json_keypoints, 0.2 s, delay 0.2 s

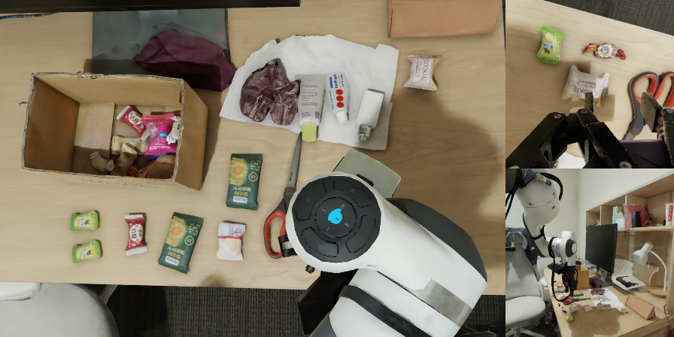R 502 126 101, -1 0 -100, -8 100 0, 51. Camera 469 132 868, 19 12 -97, -14 -98 -15
{"arm": {"points": [502.9, 125.8, 220.7, 505.1, 90.7, 100.6, 499.3, 161.4, 100.7]}}

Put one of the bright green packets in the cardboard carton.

{"arm": {"points": [483.6, 86.4, 206.1, 480.7, 51.4, 85.9, 488.2, 122.5, 86.3]}}
